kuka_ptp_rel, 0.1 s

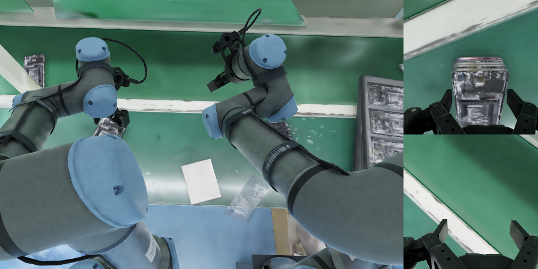R joints -64 -106 -115 -24 96 -13, 596 -64 118, 32 27 -91, 64 -77 0, 88. L joints -72 -105 -117 -60 99 36, 451 294 43, -25 9 -97, -34 -94 0, 78. Camera 79 0 958, 36 0 -93, 3 -100 1

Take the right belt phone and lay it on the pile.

L: PTP_REL {A1 -0.03, A2 0.15, A3 0.09, A4 -0.22, A5 0.00, A6 -0.02}
L: GRIP(87.6)
